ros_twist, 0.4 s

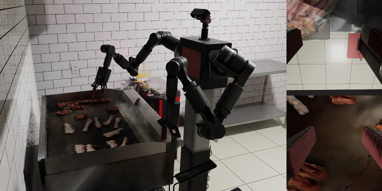R 552 -343 102, 41 25 -88, 53 -85 0, 66. L 376 464 136, 2 -1 -100, 1 -100 1, 86. Camera 845 1408 756, -32 -88 -34, -94 35 0

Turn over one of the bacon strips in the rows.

right_twist: {linear: {x: -0.122, y: 0.174, z: -0.061}, angular: {x: 0.70, y: -0.73, z: 1.06}}
right_gripper: {position: 0.045}
left_twist: {linear: {x: 0.000, y: 0.000, z: 0.000}, angular: {x: 0.00, y: 0.00, z: 0.00}}
left_gripper: {position: 0.086}
